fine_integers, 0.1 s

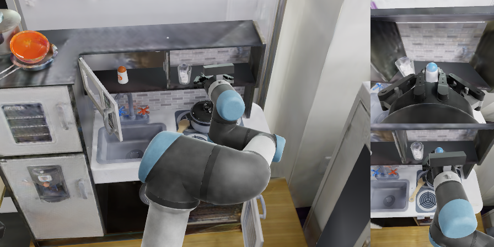R 829 -108 498, 93 10 -34, 10 -99 0, 30. Camera -264 58 1354, 71 -6 -70, -7 -100 1
82865,-10759,49821,-25238,-1313,-17632,2997

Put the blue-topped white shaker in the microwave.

78584,-10967,53257,-25226,-1328,-17658,0
